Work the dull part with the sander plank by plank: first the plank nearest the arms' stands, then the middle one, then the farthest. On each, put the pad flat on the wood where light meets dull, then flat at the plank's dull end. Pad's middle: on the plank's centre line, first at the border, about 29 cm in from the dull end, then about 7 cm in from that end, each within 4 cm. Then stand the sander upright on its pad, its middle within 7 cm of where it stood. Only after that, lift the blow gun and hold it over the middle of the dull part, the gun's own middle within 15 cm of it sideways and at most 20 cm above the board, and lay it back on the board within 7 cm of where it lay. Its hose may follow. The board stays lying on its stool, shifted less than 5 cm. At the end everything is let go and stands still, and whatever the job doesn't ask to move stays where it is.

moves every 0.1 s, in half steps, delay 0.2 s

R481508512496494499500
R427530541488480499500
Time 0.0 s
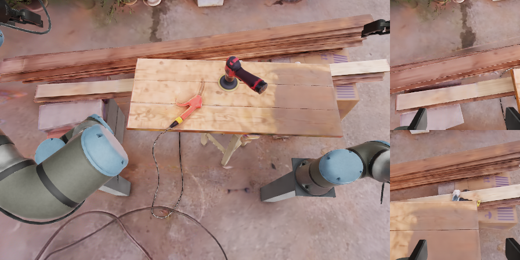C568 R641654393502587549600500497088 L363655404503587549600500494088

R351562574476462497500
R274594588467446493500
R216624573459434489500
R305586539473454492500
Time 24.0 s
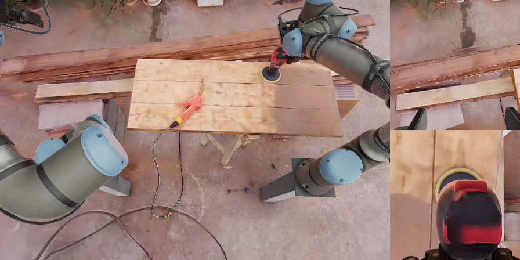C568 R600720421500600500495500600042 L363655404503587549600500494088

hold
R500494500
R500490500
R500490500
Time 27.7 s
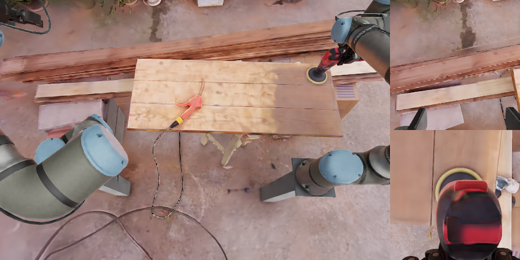C568 R655720420500600500495500600042 L363655404503587549600500494088

R500498498
hold
R500486500
R500476500
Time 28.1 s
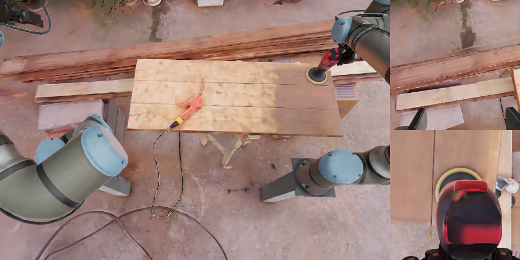C568 R655720420500600500495500600042 L363655404503587549600500494088

R500476502
R500488502
R500496502
hold
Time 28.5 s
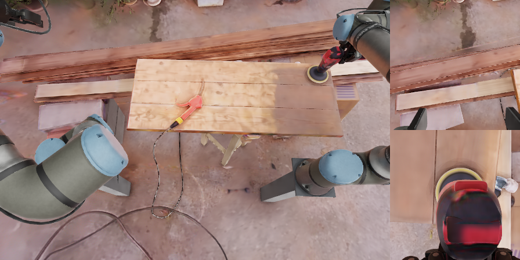C568 R655718419500600499495501600042 L363655404503587549600500494088

hold
R498498502
R487498505502504500490
R472500508502506500490
R452500512502510500490
R438504513500514500490
R423502516500518500490
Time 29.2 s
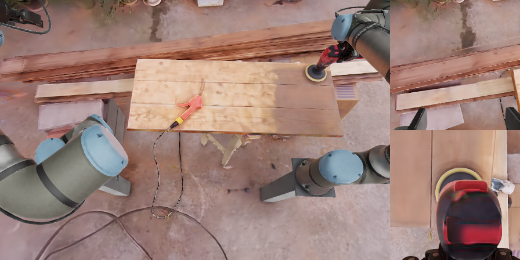C568 R651717421500600500497500600042 L363655404503587549600500494088

R411504515500520500490
R399504515500522502490
R387504512500524502490
R379504508500526500490
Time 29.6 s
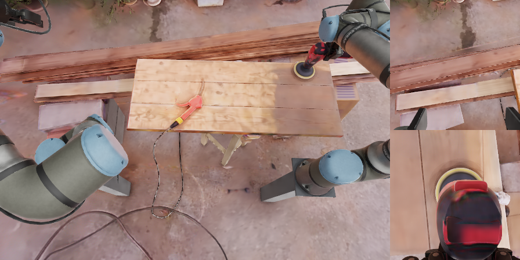C568 R637717424500600501509499600042 L363655404503587549600500494088

R372504503500526500490
R370506496500528500490
R365504489500530500490
R363504482498530500490
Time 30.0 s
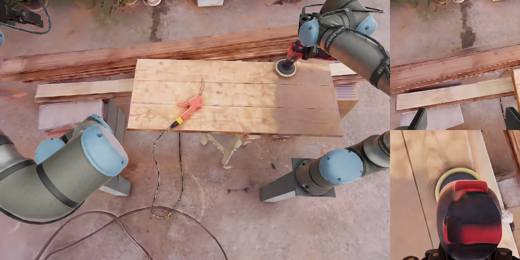C568 R615718425500600501525499597042 L363655404503587549600500494088

R362504476498530500490
R366504469498528502490
R369504463500528500490
R374504458500528500490
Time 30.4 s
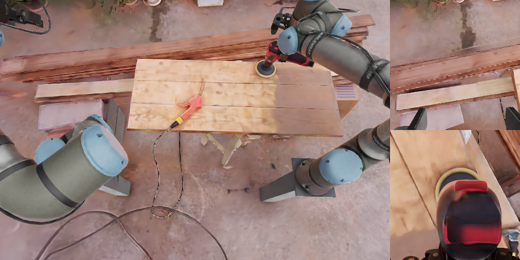C568 R590718421500600500543500590042 L363655404503587549600500494088

R381506454500528500490
R392504452498526500490
R402504452498524500490
R412504452498522498490
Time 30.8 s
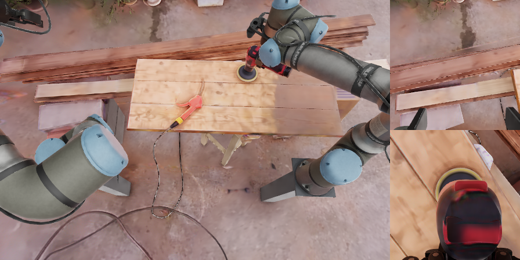C568 R567718413499600501558500581042 L363655404503587549600500494088

R424504455500520498490
R435504459500516500490
R450504467500512500490
R463504473498508500490
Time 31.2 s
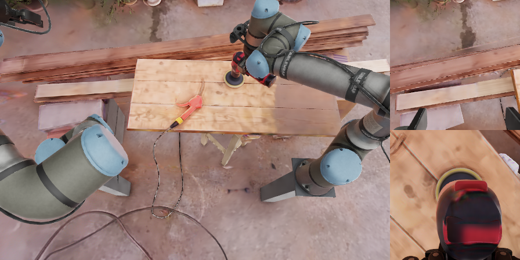C568 R551718405500600500569500573042 L363655404503587549600500494088

R479504483
R492504492
hold
hold
